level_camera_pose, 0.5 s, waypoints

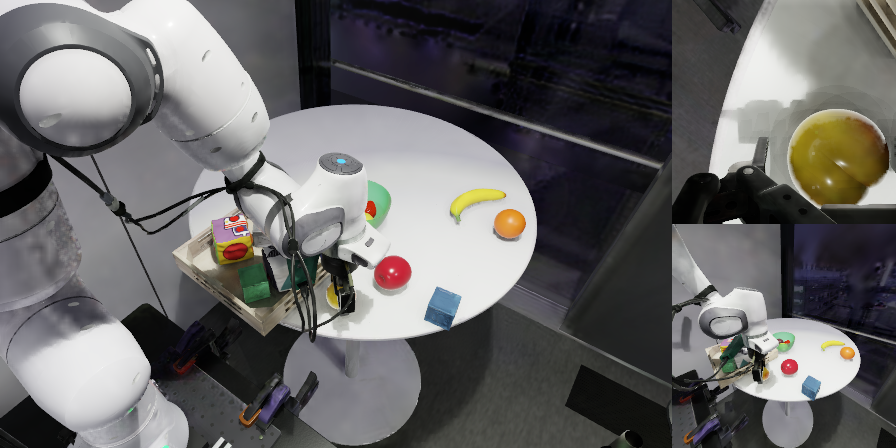R 12 746 538, 0 100 0, -19 0 98, 80. Camera 773, 0 70 71, 100 0 0
R503686385500600500481500598080

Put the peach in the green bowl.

R503687384500600501480499598081
